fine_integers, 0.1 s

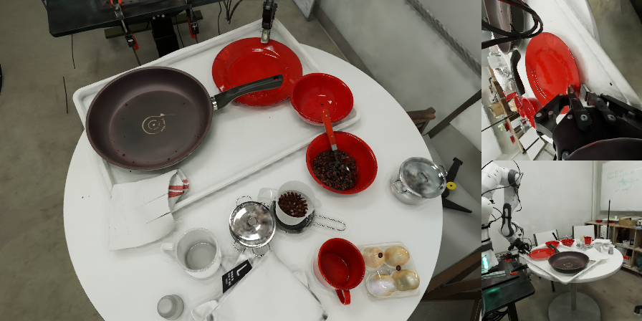R 338 277 28, 56 -32 -76, -66 39 -64, 23. Camera 1028 -34 688, -43 15 -89, 31 95 1
33764,27656,2804,-13238,23147,-8441,2336

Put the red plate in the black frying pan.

34036,27307,2511,-13232,23269,-8485,2398
